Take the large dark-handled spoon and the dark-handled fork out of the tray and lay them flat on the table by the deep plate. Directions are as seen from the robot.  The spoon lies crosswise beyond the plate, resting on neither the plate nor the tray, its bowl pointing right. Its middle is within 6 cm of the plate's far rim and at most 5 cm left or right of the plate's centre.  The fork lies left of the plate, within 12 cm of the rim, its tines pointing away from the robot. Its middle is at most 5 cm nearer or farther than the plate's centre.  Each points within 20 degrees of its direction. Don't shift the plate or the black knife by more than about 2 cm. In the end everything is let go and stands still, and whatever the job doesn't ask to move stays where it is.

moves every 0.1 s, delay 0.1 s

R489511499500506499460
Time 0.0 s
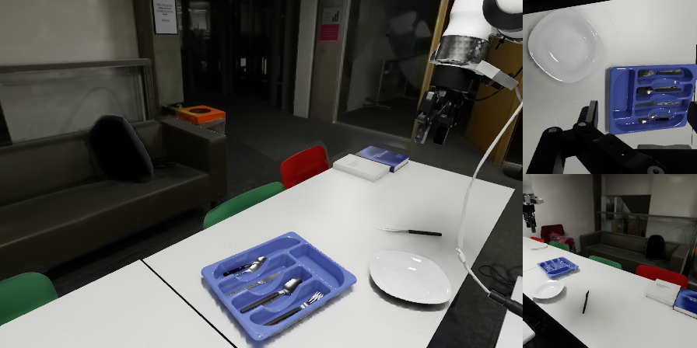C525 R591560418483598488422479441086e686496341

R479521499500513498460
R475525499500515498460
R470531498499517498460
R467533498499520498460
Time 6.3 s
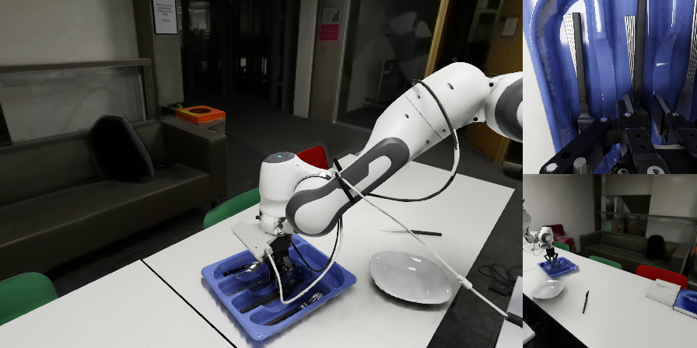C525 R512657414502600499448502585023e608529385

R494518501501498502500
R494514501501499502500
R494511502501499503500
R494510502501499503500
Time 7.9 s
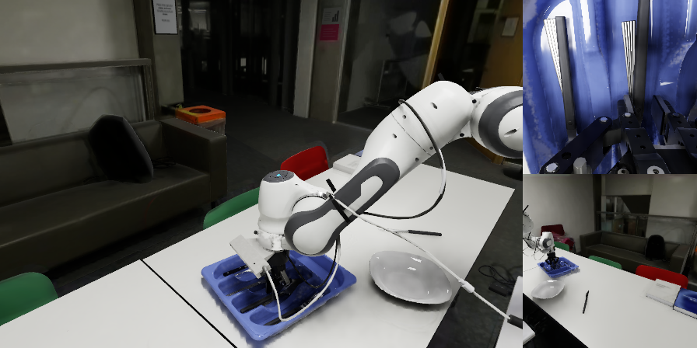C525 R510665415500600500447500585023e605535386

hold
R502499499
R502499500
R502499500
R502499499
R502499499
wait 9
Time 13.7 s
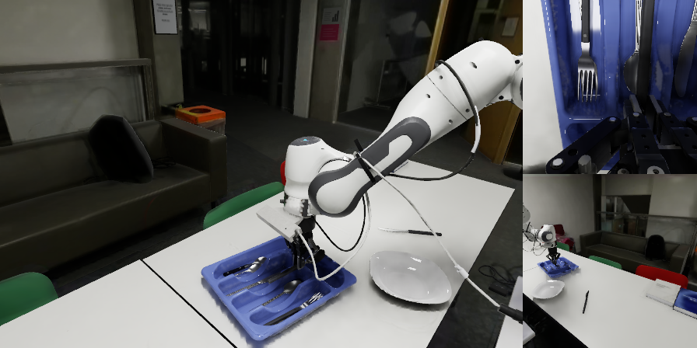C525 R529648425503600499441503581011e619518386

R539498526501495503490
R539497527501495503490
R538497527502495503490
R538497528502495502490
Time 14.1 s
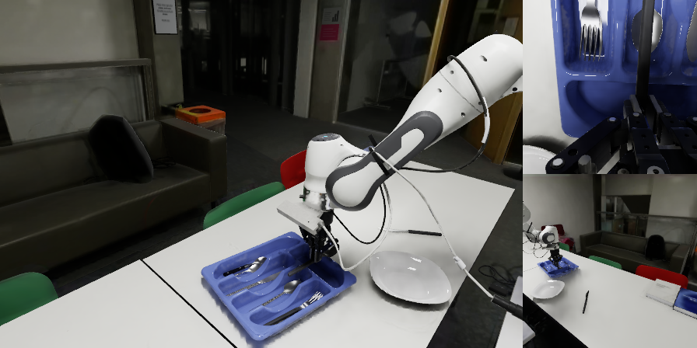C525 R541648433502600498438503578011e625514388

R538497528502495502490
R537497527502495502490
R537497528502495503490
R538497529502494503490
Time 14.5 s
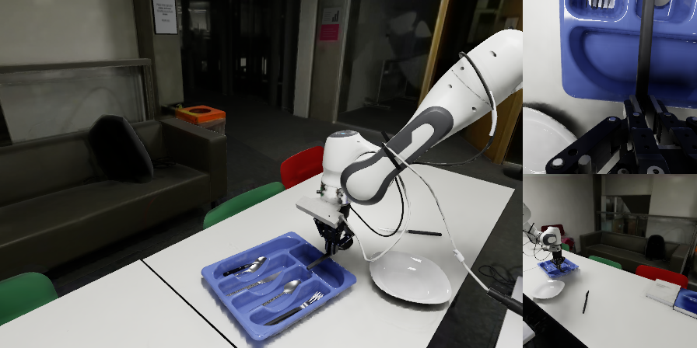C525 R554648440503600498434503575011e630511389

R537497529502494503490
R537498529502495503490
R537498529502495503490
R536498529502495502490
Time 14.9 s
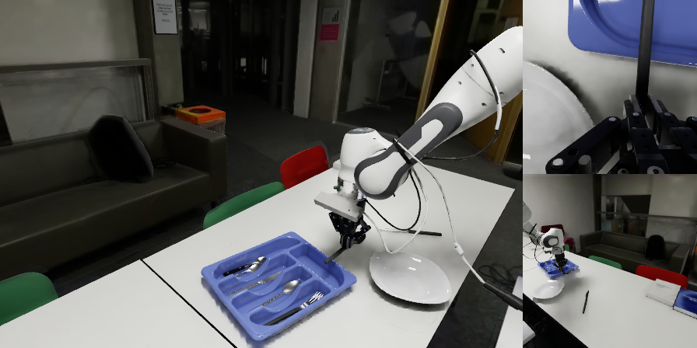C525 R566648448502600498430503572011e635509390

R535505529502495502490
R533512529502496502490
R530517527502497502490
R519525521503498502490
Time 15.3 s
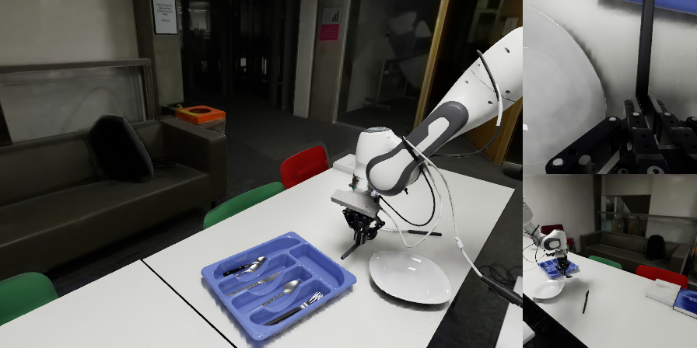C525 R578650455502600497428503569011e638508392

R509530516503498502490
R500532512502499502490
R497530511502499502490
R496526512502499502490
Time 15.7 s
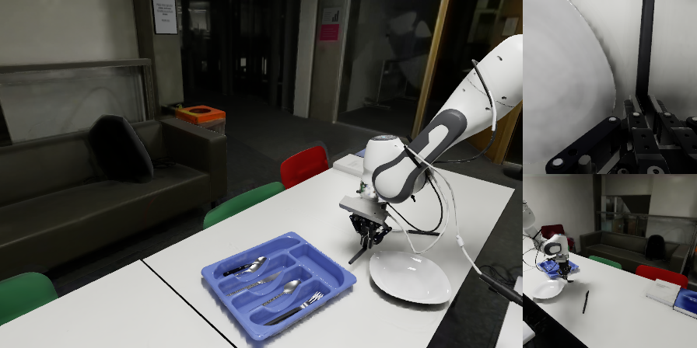C525 R584656457502600498427503568011e638510395

R496521514503499502490
R496517514503499502490
R495515514503499502490
R494514513
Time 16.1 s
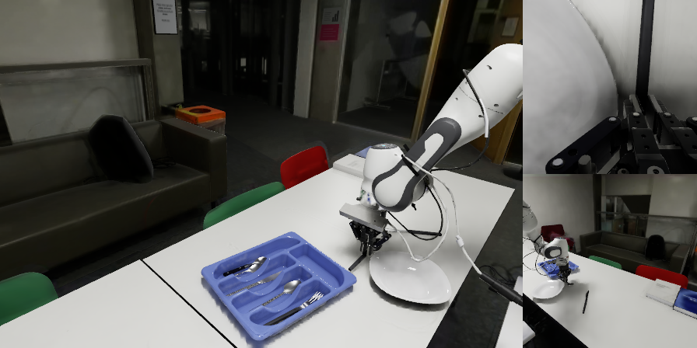C525 R584662457501600498427502568011e637512398

R494514513
R494515513
R494512513
R494510514
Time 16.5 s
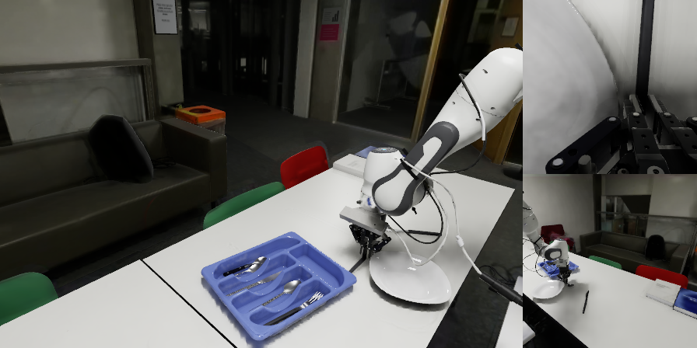C525 R584664457501600498427502568011e636514399

R493507514
R493505514
R493505514
R493505514
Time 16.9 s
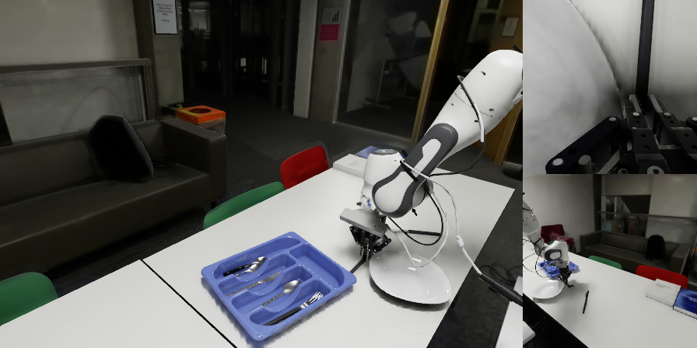C525 R584665457501600498427502568011e635514400

R494505512
R495504508
R496503504
R498501501
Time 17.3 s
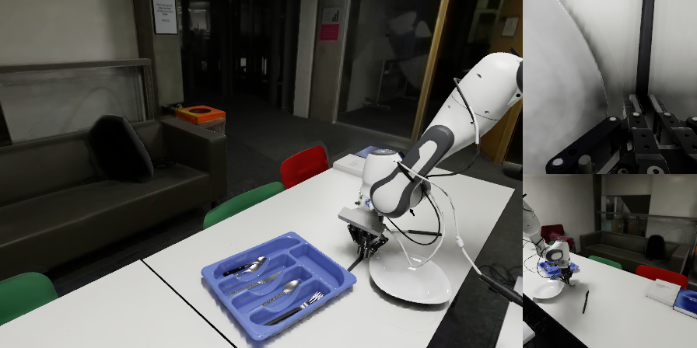C525 R583666460500600500427500568011e635516401

hold
hold
hold
hold
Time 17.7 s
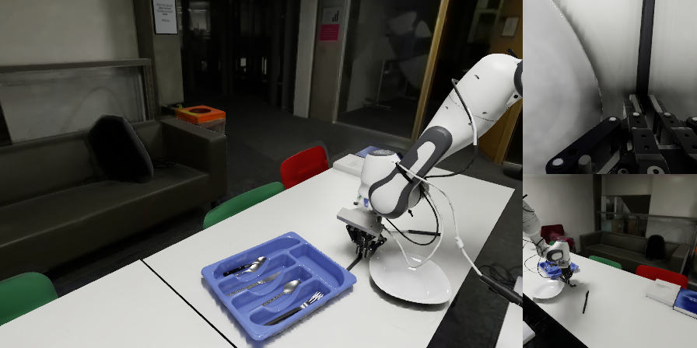C525 R583667460500600500426500567011e634516401

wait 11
R501499499499500500514
R501499499499500500510
R501499499499500500510
hold
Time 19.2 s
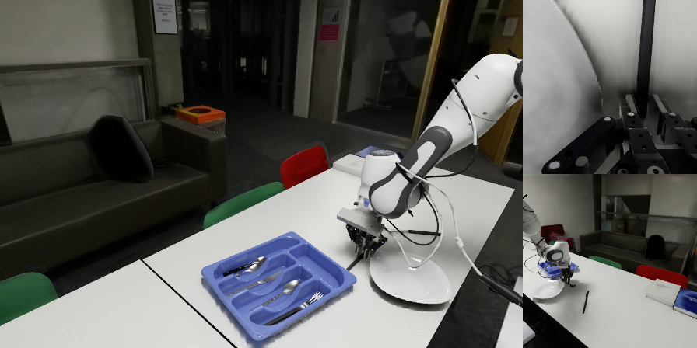C525 R583667460500600500426500568019e634516401

hold
hold
hold
R499499499
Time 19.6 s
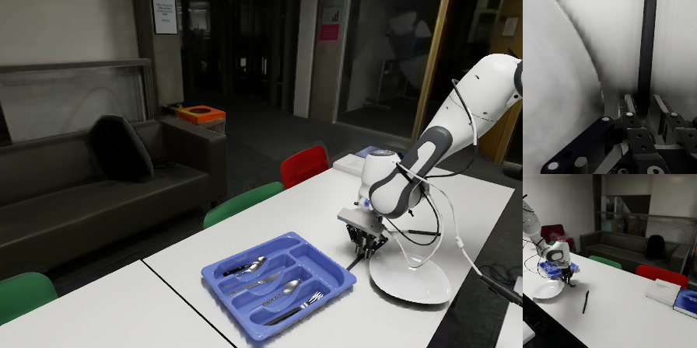C525 R583667460500600500427500568021e634516401

R499499498
R499499498
hold
R500486499
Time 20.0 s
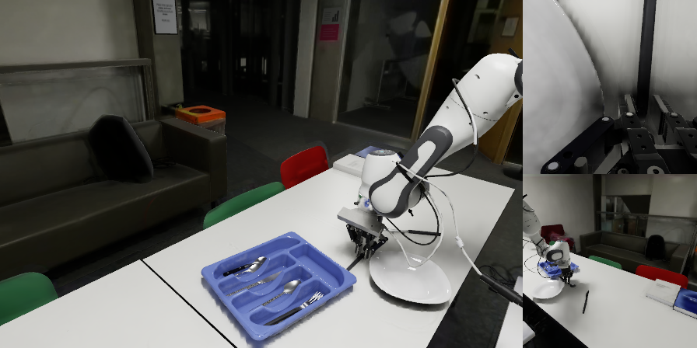C525 R583666460500600500426500568021e634516401

R500473500
R494455495500501499500
R489441489
R480450478501503500500
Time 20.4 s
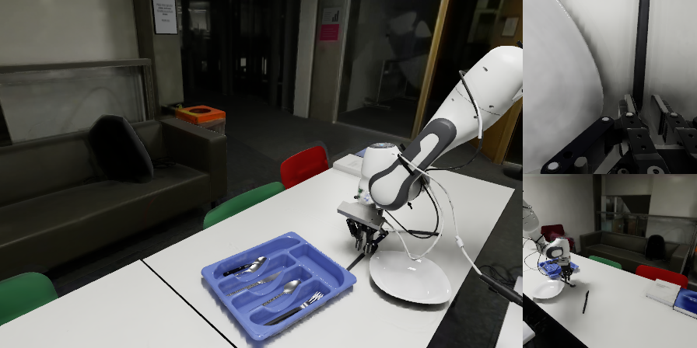C525 R582657460500600499426501567021e636512397

R473463469501505500500
R469479463501507500500
R477493471501506499500
R476500473501506499500
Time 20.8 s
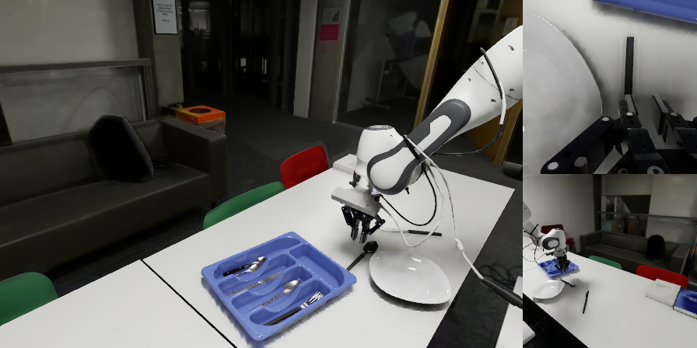C525 R573646451499600499427500569021e638507389

R475503473501507499500
R470503471501508499500
R475503477501507499500
R473503476501507499500
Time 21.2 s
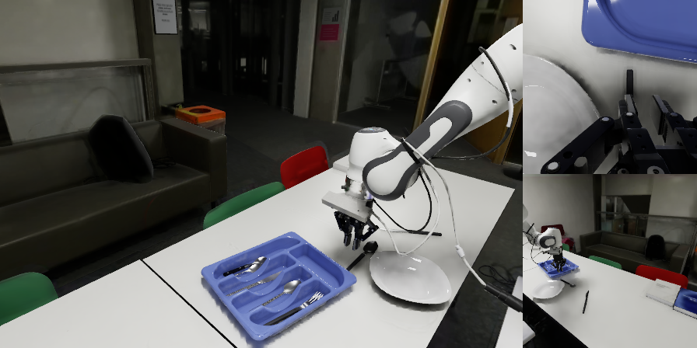C525 R567647444499600499430500571021e636506387

R471503476501507499500
R466503473501507499500
R471503479501506499500
R468504479501506499500
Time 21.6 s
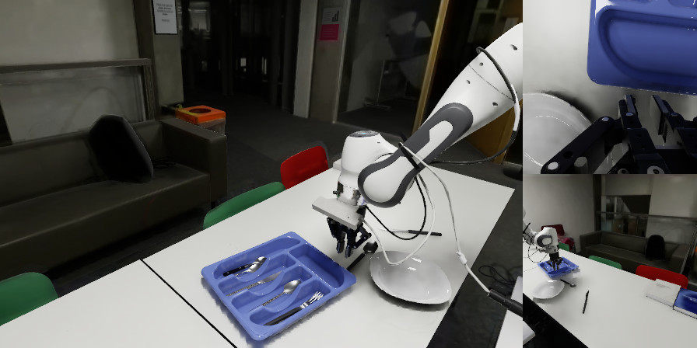C525 R559646435499600498432501574021e634506384

R466505479502507499500
R462506476502508499500
R468507482502506499500
R466508481502506499500
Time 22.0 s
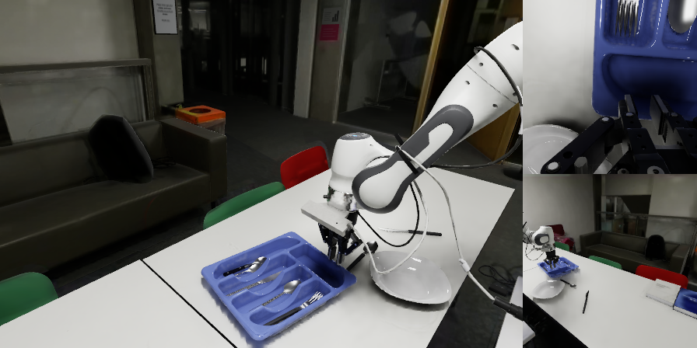C525 R551646426499600498435501576021e631507381

R465508480502506499500
R461508477502507498500
R467508482502506498500
R465509481502506498500
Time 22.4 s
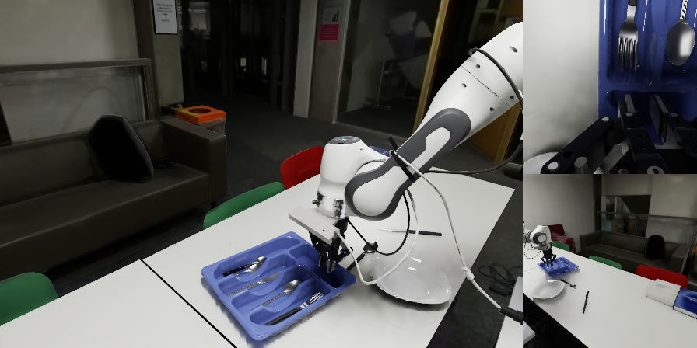C525 R543645418499600498438501579021e628508379

R464509480502507499500
R462509479502507499500
R466509483502506499500
R469510485502505499500
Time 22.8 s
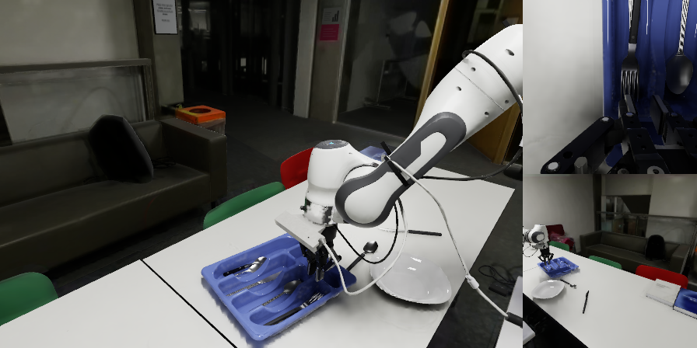C525 R535645410499600498442501581021e624510377

R472510488503504499500
R474510490503504499500
R476509492503504498500
R479509494503504498500
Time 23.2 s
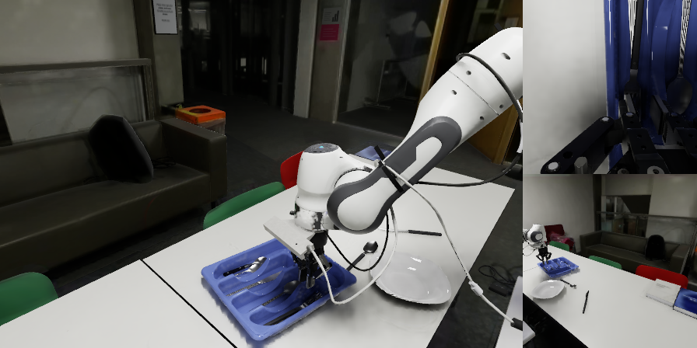C525 R529646405499600497443502582021e621512376

R481509496503504499500
R483509498503503499500
R484509498503503499500
R484509498503503499500
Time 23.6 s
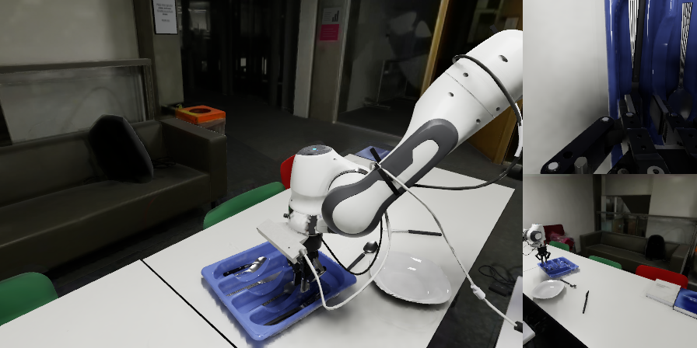C525 R526646402499600497444502583021e619513375

R484509498503503499500
R486509500503503499500
R489509502503503499500
R491509504503503499500
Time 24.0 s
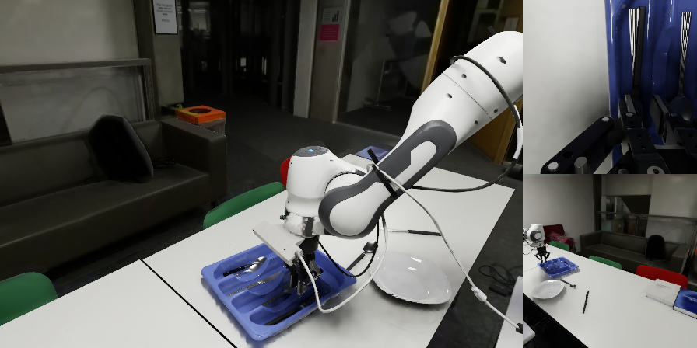C525 R524646400499600497444502583021e618513375

R492508504503503499500
R492508504503502499500
R492508504503502499500
R492508504502502499500
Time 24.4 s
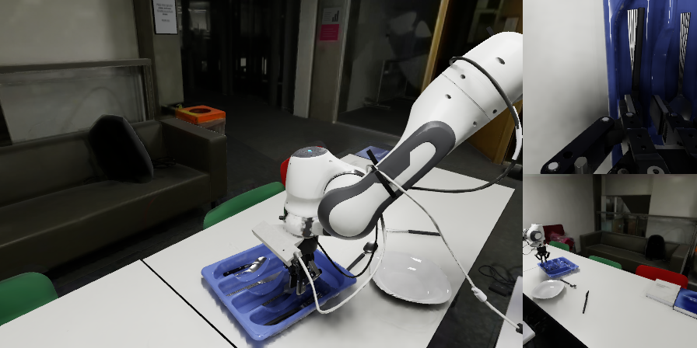C525 R523646400499600498445501583021e617514375

R494506503
R497504503
R499501502
R501499501
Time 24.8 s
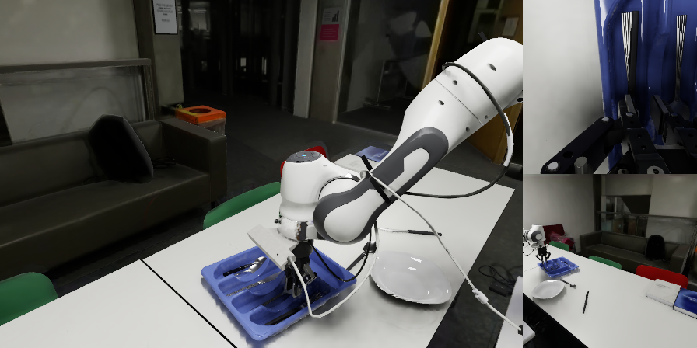C525 R521649401500600499446501584021e615516375

R501497500
R502497500
R502498499
R502498499
R502498499
R502498499
R502498499
R502498499
R502498499
R502499499
R502499499
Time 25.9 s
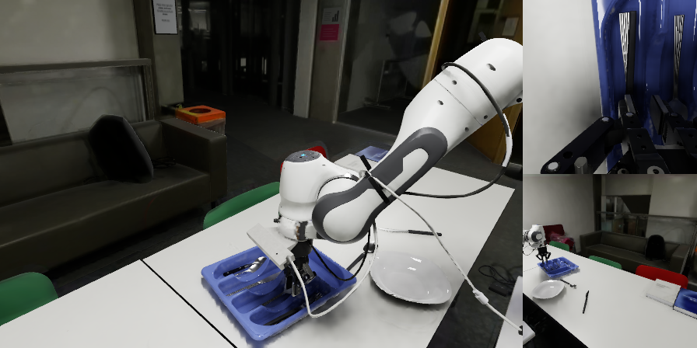C525 R521648401500600499446501584021e615516375

R502500499
R502500499
R502501499
hold
